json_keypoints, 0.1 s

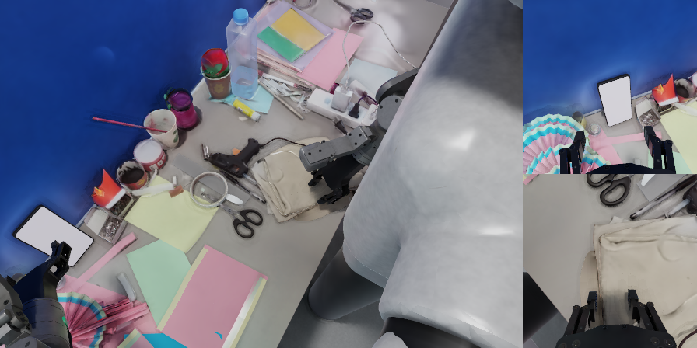R 158 -87 45, 30 40 -86, 81 -59 1, 39. L 456 329 217, 77 -22 -61, -26 -96 2, 72. Camera 99 248 763, 23 -38 -90, -85 -52 0
{"right": {"points": [121.6, -135.5, 148.8, 133.9, -69.7, 45.0, 181.2, -104.1, 45.3]}, "left": {"points": [364.2, 355.4, 289.6, 443.9, 284.7, 217.7, 468.1, 373.8, 216.2]}}

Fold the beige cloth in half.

{"right": {"points": [118.9, -133.4, 141.7, 130.8, -67.1, 38.0, 179.0, -102.2, 38.3]}}
